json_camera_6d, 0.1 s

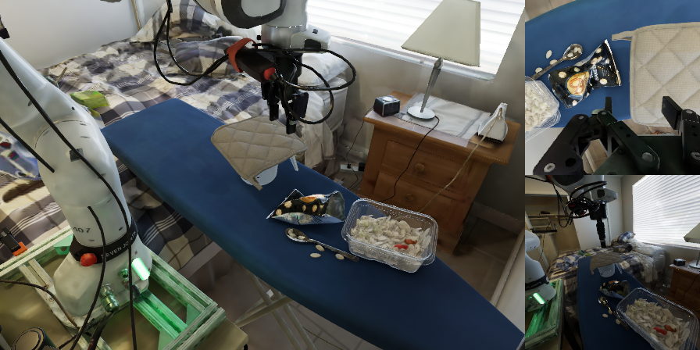R 44 -115 784, 2 78 63, -53 -53 67, 62. Camera 624, -1 -78 -63
{"arm": {"position": [0.044, -0.115, 0.784], "rotation": [-0.850, 0.342, -0.401, -0.527, -0.528, 0.666], "gripper": 0.062}}

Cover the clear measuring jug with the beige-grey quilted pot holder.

{"arm": {"position": [0.046, -0.155, 0.752], "rotation": [-0.842, 0.342, -0.418, -0.540, -0.522, 0.660], "gripper": 0.088}}
